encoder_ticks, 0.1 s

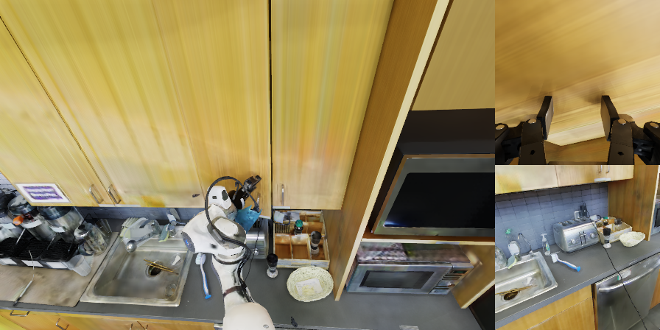R joints -12 -11 29 -99 -76 131 17, 659 88 683, 85 -52 -12, -11 -40 91, 49. Camera -2 37 1286, 79 9 -61, 6 -100 -7
1914,1925,2381,917,1184,3540,2238,49

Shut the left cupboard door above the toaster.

1912,1989,2392,982,1129,3535,2266,50
